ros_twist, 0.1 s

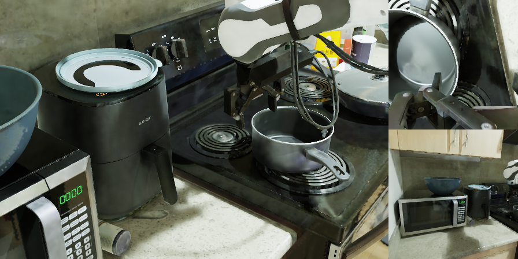R 628 -331 158, -6 -17 -98, 42 89 -18, 87. Camera 242 533 648, 47 -74 -48, -84 -54 0

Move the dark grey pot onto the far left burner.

twist: {linear: {x: -0.017, y: -0.027, z: -0.015}, angular: {x: 0.00, y: 0.06, z: 0.07}}
gripper: {position: 0.088}
